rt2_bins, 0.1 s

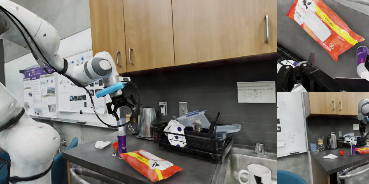R 403 -52 243, 16 -25 -95, -34 89 -29, 85. Camera -174 -555 387, 81 59 -2, 59 -81 -6

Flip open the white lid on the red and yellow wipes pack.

0 130 123 119 122 129 150 0
